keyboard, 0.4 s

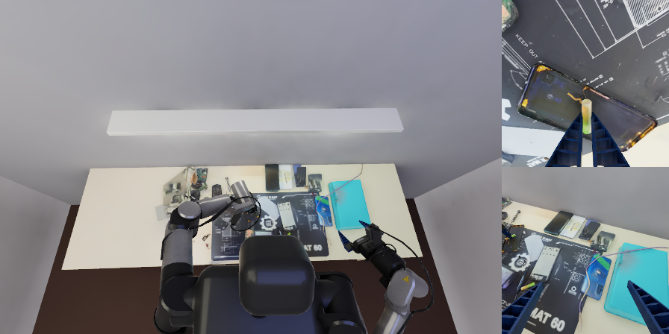R 434 1003 186, -33 58 75, 92 0 40, 101. L -2 1245 342, 5 100 8, -86 1 50, 8. Camera 1272, 1 91 42, 100 -2 0

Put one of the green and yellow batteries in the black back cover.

L> d1 f6 z13
